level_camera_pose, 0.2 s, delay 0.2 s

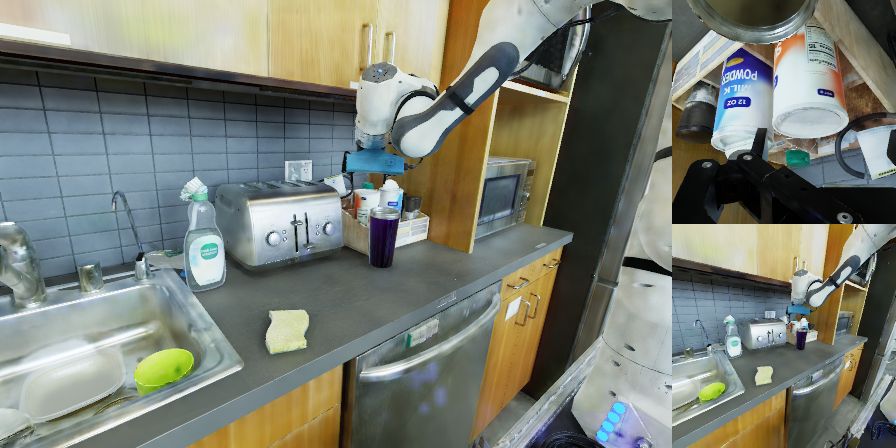R 98 140 937, 5 74 68, -100 -1 8, 87. Camera 494, 1 28 96, 100 -4 0
R524535484505574568400499508087

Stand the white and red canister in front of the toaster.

R525535488509571570401500512087
